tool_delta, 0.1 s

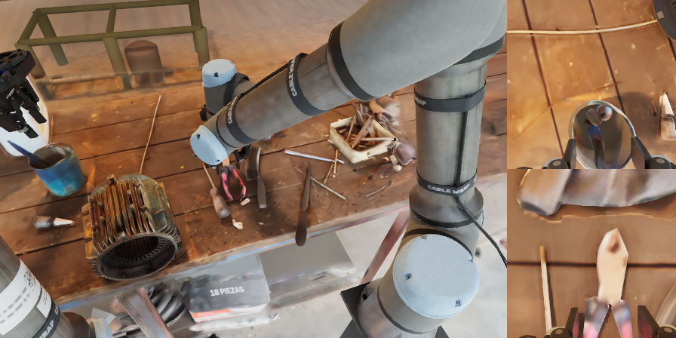R -74 689 632, 1 100 0, 94 -1 34, 57. L -520 509 600, 21 98 1, 5 0 -100, 52. Camera 715, 0 74 67, 100 0 0

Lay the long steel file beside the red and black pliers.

R500500480500500500499 L500500500500500500501
